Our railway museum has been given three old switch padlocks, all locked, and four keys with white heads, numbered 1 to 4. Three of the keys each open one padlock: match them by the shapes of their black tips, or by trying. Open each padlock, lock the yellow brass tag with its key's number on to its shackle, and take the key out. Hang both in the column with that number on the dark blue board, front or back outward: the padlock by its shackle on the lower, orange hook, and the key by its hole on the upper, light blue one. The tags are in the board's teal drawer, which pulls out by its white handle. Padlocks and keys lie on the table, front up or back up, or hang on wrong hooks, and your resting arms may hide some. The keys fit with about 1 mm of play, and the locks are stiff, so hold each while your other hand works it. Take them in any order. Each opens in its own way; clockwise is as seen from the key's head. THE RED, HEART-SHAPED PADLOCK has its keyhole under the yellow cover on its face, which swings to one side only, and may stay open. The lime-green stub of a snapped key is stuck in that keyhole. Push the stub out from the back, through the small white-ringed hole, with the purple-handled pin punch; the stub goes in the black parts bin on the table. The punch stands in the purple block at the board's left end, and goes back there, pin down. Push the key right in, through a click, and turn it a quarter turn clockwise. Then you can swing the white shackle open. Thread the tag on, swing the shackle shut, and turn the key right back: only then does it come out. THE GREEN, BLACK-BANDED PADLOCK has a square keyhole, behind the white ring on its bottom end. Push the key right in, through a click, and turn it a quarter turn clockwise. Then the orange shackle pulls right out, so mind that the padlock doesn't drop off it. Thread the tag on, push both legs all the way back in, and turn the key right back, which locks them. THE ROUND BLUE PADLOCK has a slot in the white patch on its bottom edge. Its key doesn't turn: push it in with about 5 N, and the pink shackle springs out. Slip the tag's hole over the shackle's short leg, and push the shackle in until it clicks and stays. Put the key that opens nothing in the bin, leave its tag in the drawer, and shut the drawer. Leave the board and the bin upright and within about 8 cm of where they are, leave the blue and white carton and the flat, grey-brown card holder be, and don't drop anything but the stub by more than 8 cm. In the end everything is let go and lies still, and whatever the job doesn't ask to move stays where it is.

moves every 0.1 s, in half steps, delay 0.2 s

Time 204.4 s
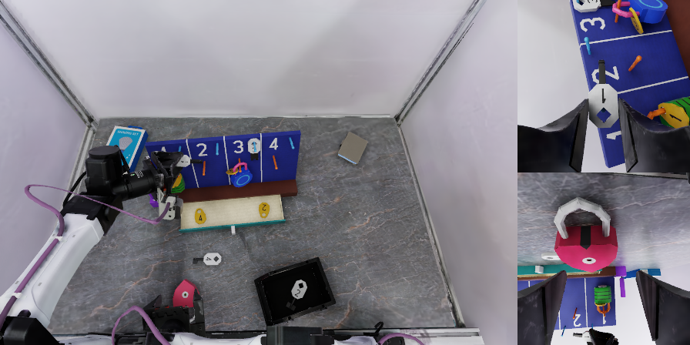C562 R450706267490589544401497485085 L453661344579538549482590460034

R522496497500504490500 L509500504497504497490
R522496497500504492500 L508504500495504497490
R520498497500502492500 L507506496495504497490
R516500498501502494500 L507502494
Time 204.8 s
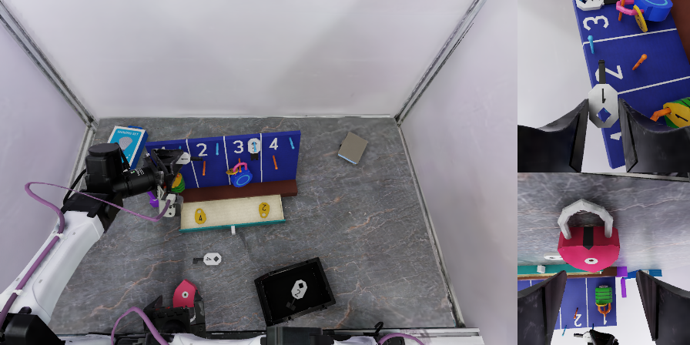C562 R451705267492589544401498486085 L453661345579538549482590460034

R512500497 L505502495
R506500499 L503502495
L503502495
L501502496
